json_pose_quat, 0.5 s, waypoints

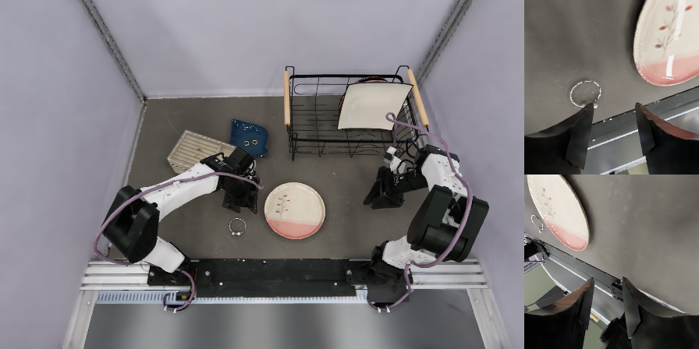R 196 -295 107, 13 58 -80, -14 -79 -59, 37. L 189 96 82, 8 -30 -95, -18 -94 28, 55. Camera -160 18 946, 48 3 -88, 0 -100 -3
{"right": {"position": [0.196, -0.295, 0.107], "rotation": [0.310, -0.946, 0.089, -0.041], "gripper": 0.037}, "left": {"position": [0.189, 0.096, 0.082], "rotation": [0.145, 0.984, -0.085, 0.054], "gripper": 0.055}}

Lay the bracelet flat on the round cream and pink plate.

{"right": {"position": [0.189, -0.299, 0.119], "rotation": [0.324, -0.942, 0.083, -0.027], "gripper": 0.038}, "left": {"position": [0.169, 0.125, 0.059], "rotation": [0.040, 0.994, -0.052, 0.090], "gripper": 0.072}}
